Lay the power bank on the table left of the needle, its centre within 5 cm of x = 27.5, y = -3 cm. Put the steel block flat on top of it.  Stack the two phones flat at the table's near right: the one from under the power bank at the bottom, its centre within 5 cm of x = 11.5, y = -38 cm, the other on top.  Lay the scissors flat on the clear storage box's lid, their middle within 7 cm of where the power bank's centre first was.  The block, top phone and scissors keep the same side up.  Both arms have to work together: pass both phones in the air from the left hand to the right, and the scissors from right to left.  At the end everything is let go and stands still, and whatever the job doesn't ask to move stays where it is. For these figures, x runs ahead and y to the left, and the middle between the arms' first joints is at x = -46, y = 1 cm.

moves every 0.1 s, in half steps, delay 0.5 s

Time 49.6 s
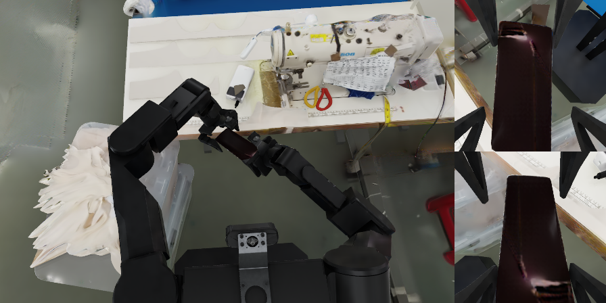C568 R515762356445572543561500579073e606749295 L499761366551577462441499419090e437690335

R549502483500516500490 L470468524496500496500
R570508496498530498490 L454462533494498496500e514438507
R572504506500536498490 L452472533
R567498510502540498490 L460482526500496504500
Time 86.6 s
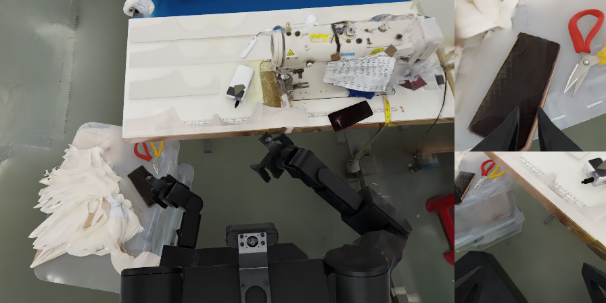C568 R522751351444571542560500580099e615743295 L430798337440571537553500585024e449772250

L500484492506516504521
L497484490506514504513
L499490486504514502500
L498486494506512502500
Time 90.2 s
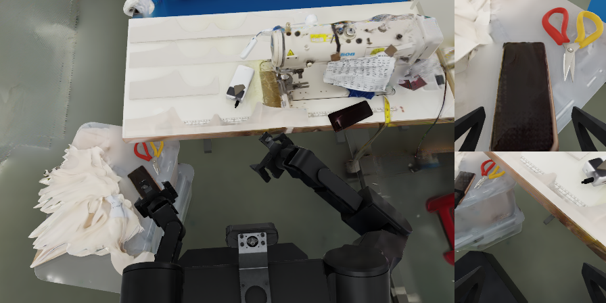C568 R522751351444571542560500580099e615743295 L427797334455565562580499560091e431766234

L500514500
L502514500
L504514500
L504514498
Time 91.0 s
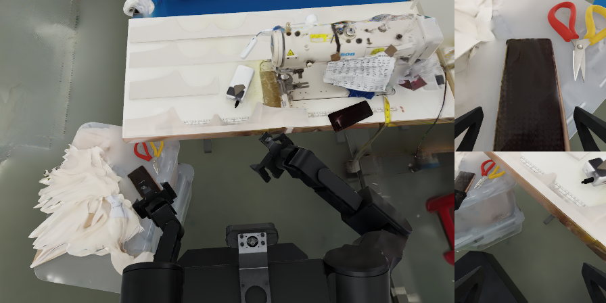C568 R522751351444571542560500580099e615743295 L425801334454564561580501560096e431766234

L510508499
L510508499
L510508499
L510508499498498498461
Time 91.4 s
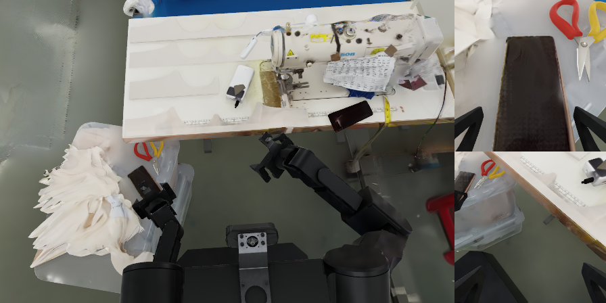C568 R522751351444571542560500580099e615743295 L424803334453564561580501560096e431766234

L508508499498498498461
L504506496498500500474
L504506496498500500483
L502506496498500500483
L502506498500500500483
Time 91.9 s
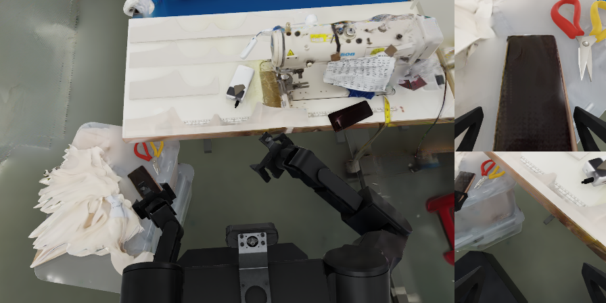C568 R522751351444571542560500580099e615743295 L425803334453564561580501560089e431766234

L502506496
L502506498
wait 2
L502504498
L502504498
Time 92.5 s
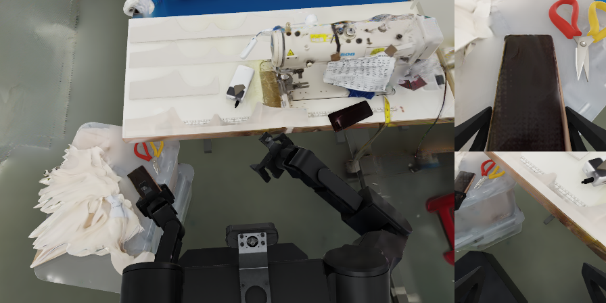C568 R522751351444571542560500580099e615743295 L425803335453563561580500560075e432767234

L502504498
L502504498
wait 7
L504492496
L506482492
L511458487500506498490
L517436485502514500490
L523418491508528502490
L514404503514538505490
L519410511514542503490
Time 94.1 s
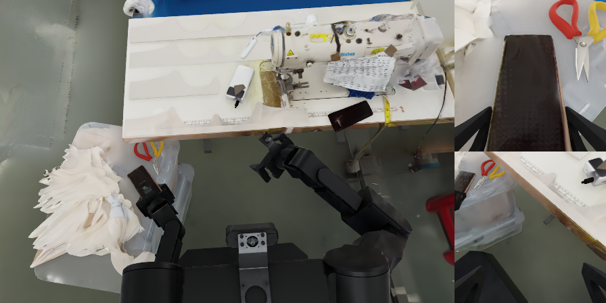C568 R522751351444571542560500580099e615743295 L425803335453564561580501561075e432767234

L531422516512542503490
L539434514510544501490
L539436512510544501490
L533434512512544505490
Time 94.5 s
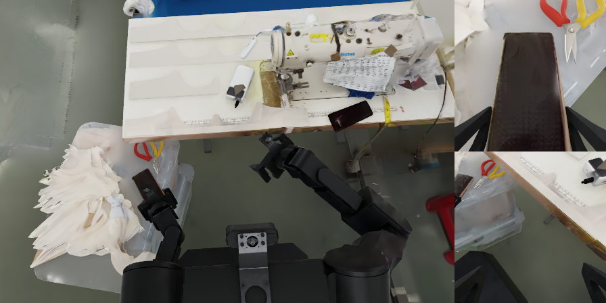C568 R522751351444571542560500580099e615743295 L430799330461568562585502552075e428764230

L539434514510544503490
L541434513510544501490
L541434513510546501490
L541430519514546503490
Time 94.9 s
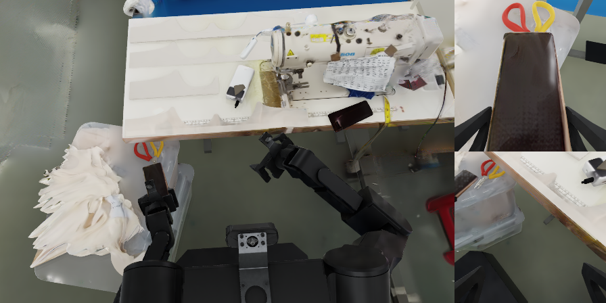C568 R522751351444571542560500580099e615743295 L436791331481568571596500527075e416758229

L541428521514544503490e450462531
L545434515512544501490e456464531
L545436515510544499490
L539438516510544501490
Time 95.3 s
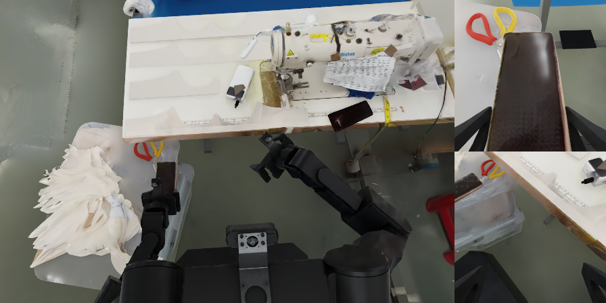C568 R522751351444571542560500580099e615743295 L443787331502569572600499498075e406751230

L539440520512544503490
L537452520510542503490
L535462522506542502490
L533466524506542502490
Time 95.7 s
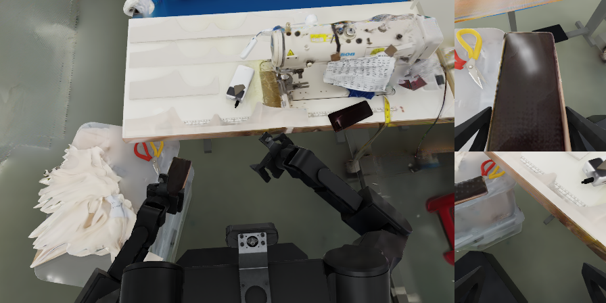C568 R522751351444571542560500580099e615743295 L451781333524568569595498469075e398745235

L530468528506540502490
L530472530506540502490
L530474532506540502490
L530476534504538500490
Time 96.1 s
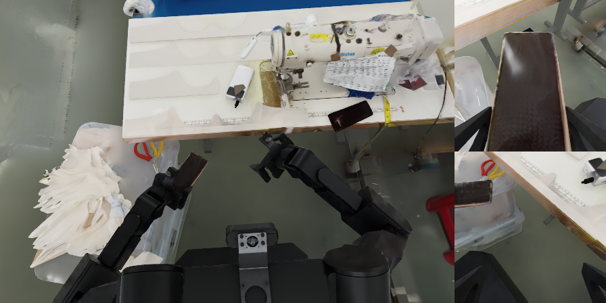C568 R522751351444571542560500580099e615743295 L460774336545566561582498442075e392740245

L532478534504538500490
L540480535504540498490
L546478533502540498490
L542480535502540498490
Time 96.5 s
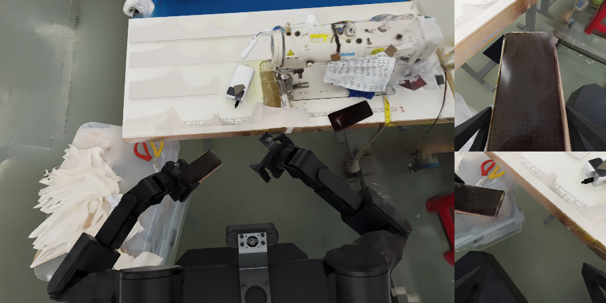C568 R522751351444571542560500580099e615743295 L468771340561565545561499421075e390737258

L542478535504540498490
L542480537502538498490
L542478535502538496490
L542480535502538496490
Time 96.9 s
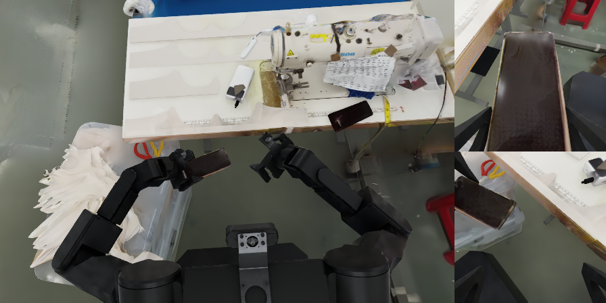C568 R522751351444571542560500580099e615743295 L473769346570566527536499407075e392734274

L540482537502538498490
L540482537502538500490
L542480537500538498490
L540480537500538498490
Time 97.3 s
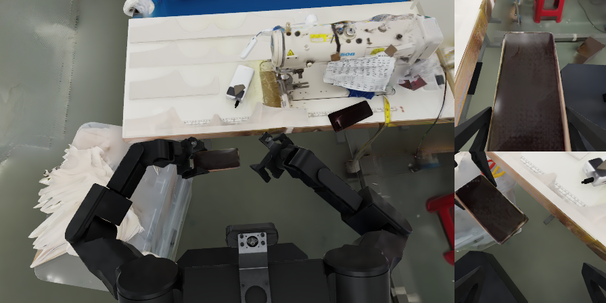C568 R522751351444571542560500580099e615743295 L481767351575566505508499400075e399731292

L540480537498532496490
L520472525502522500490
L517472517504522500490
L524486507500522498490e539430545
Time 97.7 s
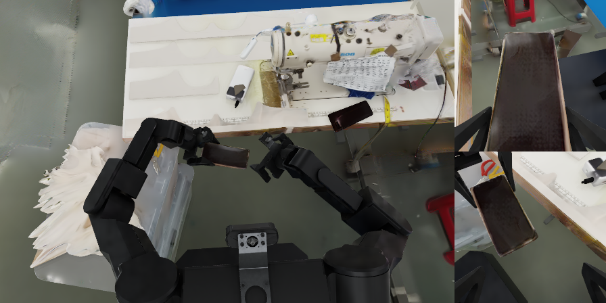C568 R522751351444571542560500580099e615743295 L488765356573566483478499402075e411725309

L528490500500524500490
L520484507506522502490
L510484505502514502490
L508496502500514502490e537448522
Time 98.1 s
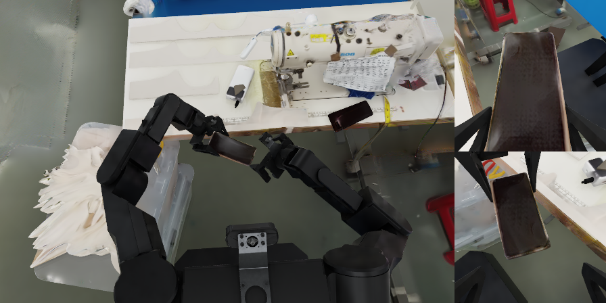C568 R522751351444571542560500580099e615743295 L493763363569566470461499408075e422713323

L512494503500514500490e543446523
L510490507502516504490
L510486505500512500490
L502496498502506504490
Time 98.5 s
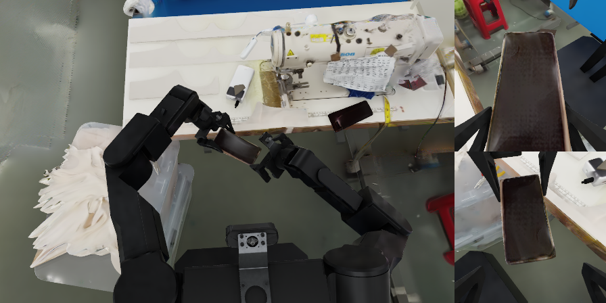C568 R522751351444571542560500580099e615743295 L498762365566564461449500414075e431700331

L502494494
L502492494
L502490492498502494490
L502490492
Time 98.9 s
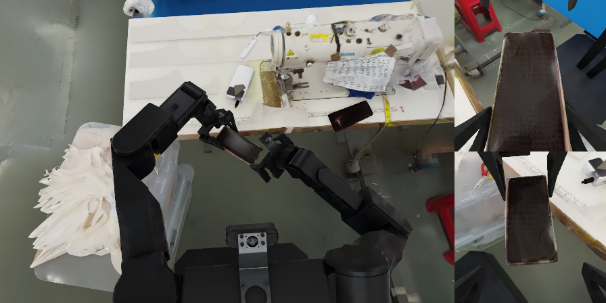C568 R522751351444571542560500580099e615743295 L500761367563564456443500418075e438693335

L500492494
L502492494
L498496498
L496496500
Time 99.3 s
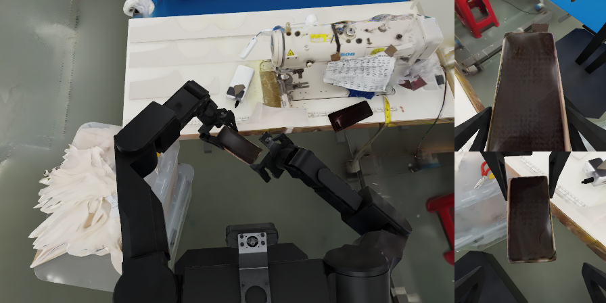C568 R522751351444571542560500580099e615743295 L499762367560566456442499419075e440692336

L496498502
hold
hold
hold
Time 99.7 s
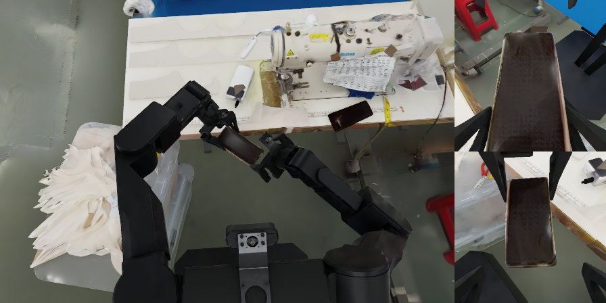C568 R522751351444571542560500580099e615743295 L501761366561565455441499419075e440692336

R490512505
R479522511
R469532512
R467536514496498500500
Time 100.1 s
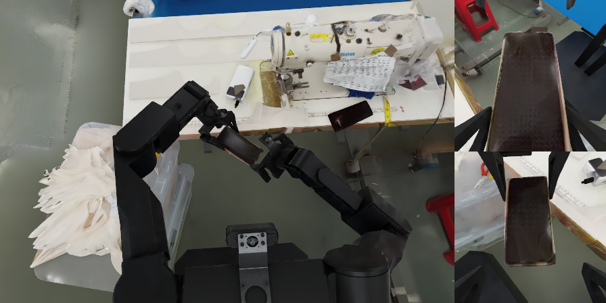C568 R522751351444571542560500580099e615743295 L500761366561565455441499419075e440692335

R475530512
R483522517
R485516517
R485514515
R485514513
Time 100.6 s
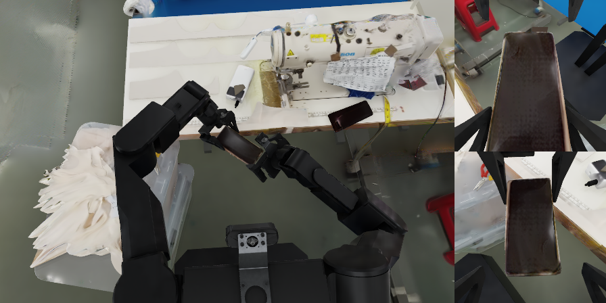C568 R519754352443570543559499581099e613744295 L500761366561565455441500419075e440692335

R487510511
R487510511
R487510513
R489510513
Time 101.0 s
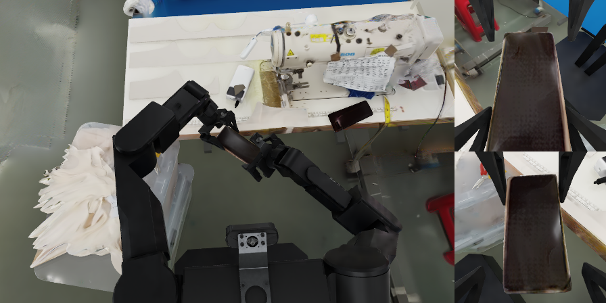C568 R516758353443571541559500581099e610746296 L500761366561565455441500419075e440692335

R489504509
R494500508
R494500506502500500460
R494500506502500500460
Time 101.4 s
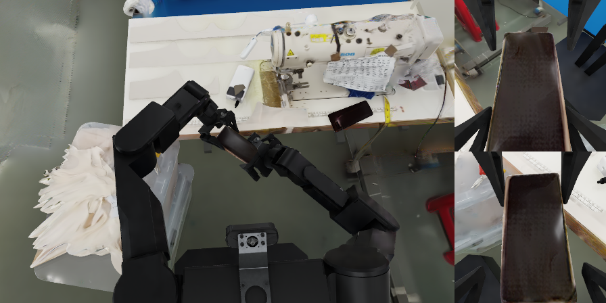C568 R515760354443571541559501581099e608746297 L500761366561565455441500419075e440692335

R494500506502500500467
R492500501500498500482
R494500502500498500482
R494500500500498502482
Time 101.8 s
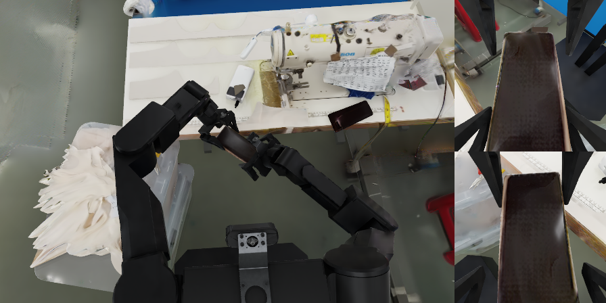C568 R514761355443571541559501581092e608747297 L500761366561565455441500419075e440692335

hold
hold
hold
hold
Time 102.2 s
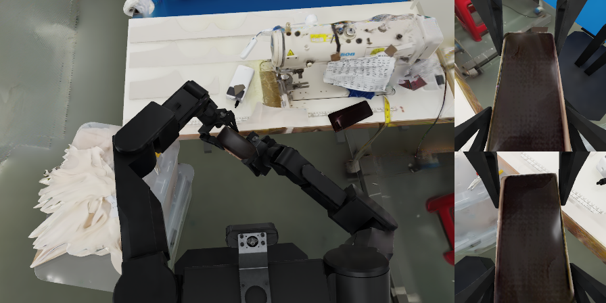C568 R514761356443571542559500580071e607747298 L500761366561565455441499419075e439692335

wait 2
L502502498500502500525
L502500498500502500525
L500502498500500502521
R506498504 L500504498
R506500504 L500504496
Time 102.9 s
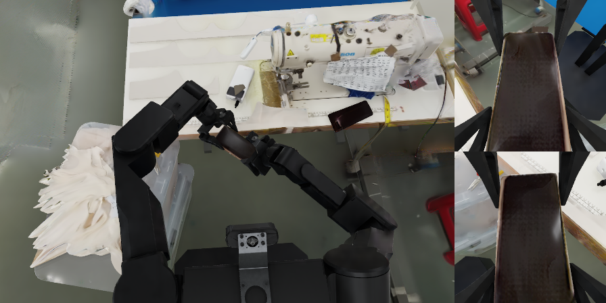C568 R514761356443571542559500581071e607747298 L499761366561565455442499419075e439692335

R506500502 L500504498
R506498502
R506498502
R506500504
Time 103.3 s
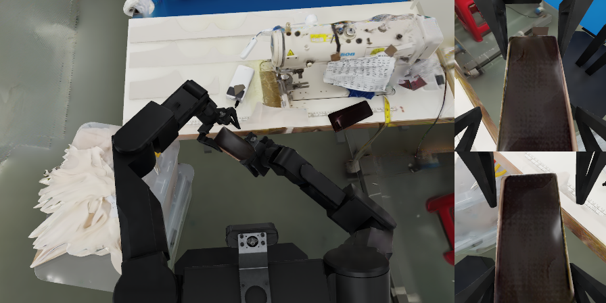C568 R513762355442571541558500582071e607747298 L499760367562565455441500419099e439691335

R520500493 L494494504
R533500484500502498490 L487488509
R553500487500516498490 L481488513
R559500490500528500490 L477486517
R556498498502534500490 L475488518e508470504
R554496501502534500490 L473490520e510470505
R554494507504536500490 L469490522502496506500
R554494507504536500490 L475490520
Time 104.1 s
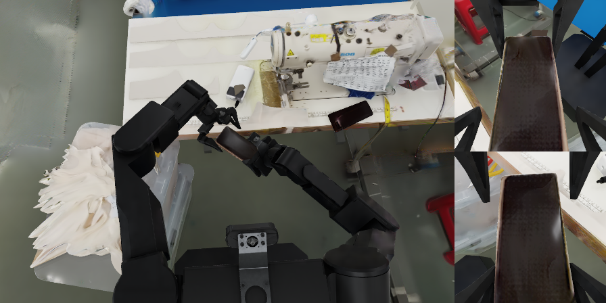C568 R516762355444571543561500579071e609747296 L500759366562563454441500419099e439690335

R550496505502536500490 L475492518
R548496505502536502490 L475490520
R540494506502536504490 L473488522
R538494504502536504490 L475488520
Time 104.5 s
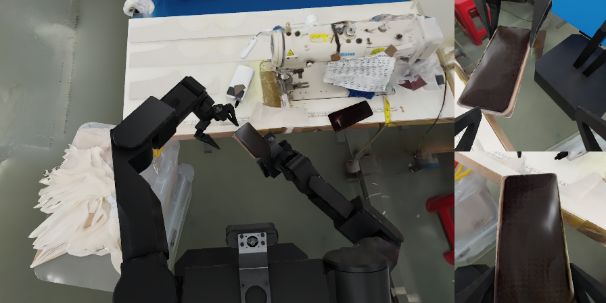C568 R528763357457571555579500561071e611749288 L497756368562563454440500420099e440686336

R538494506502536504490 L475488520e514474503
R542496509502536502490 L475488520e516472503
R541500513502536502490 L473490520503498508500
R543504517500538502490 L479492519
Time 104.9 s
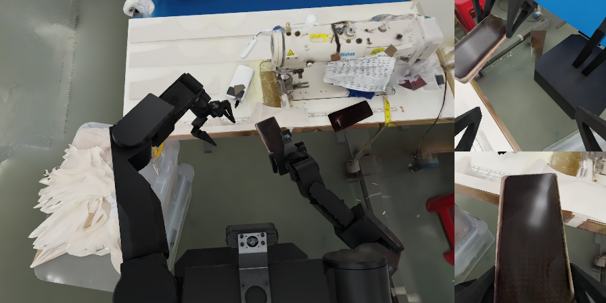C568 R541764360476572565593499536071e611752283 L495753370562563454440500420099e441683336

R545510519498540502490 L481494515
R545508523498540500490 L481492517
R545508525500538500490 L485494515
R542500533502538502490 L487498513
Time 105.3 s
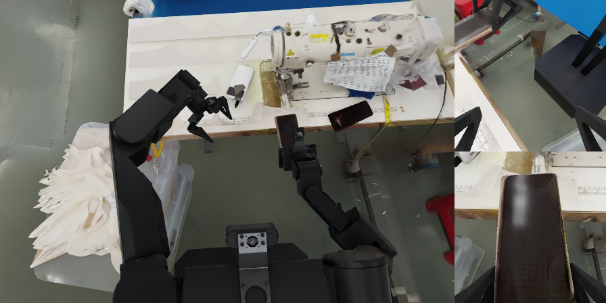C568 R551763362494570571600499509071e607755281 L492751372562563454440500420099e443679337

R546492539502540500490 L491500509
R544492541502540500490 L491500509
R541496543502540500490e442512528 L489500509
R542498541502540500490e434516526 L492500507
